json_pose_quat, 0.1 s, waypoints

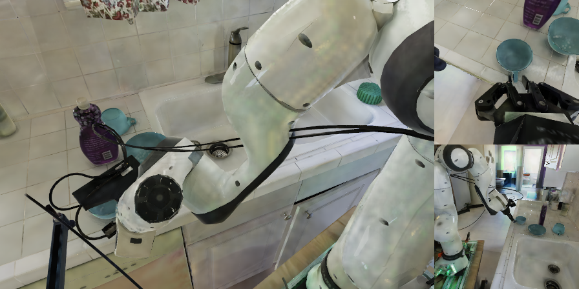R 410 356 37, 56 12 -82, 21 -98 0, 34. Camera -20 378 659, 58 -41 -71, -58 -81 0
{"arm": {"position": [0.410, 0.356, 0.037], "rotation": [0.032, -0.948, -0.102, -0.301], "gripper": 0.034}}

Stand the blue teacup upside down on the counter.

{"arm": {"position": [0.417, 0.361, 0.034], "rotation": [0.028, -0.948, -0.104, -0.301]}}
